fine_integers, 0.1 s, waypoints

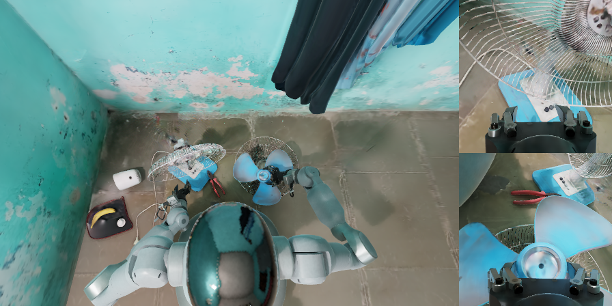R 386 -198 179, 21 59 -78, 88 24 41, 77. L 346 266 189, 70 12 -70, 40 -88 25, 62. Camera 69 3 1450, 34 0 -94, -1 -100 0
38619,-19840,17897,-15739,-23309,-9611,7748,34588,26557,18878,27362,7306,11857,6225

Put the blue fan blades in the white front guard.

40671,-21657,16134,-16694,-21982,-9256,3652,35852,23851,21876,27657,6606,12982,6336
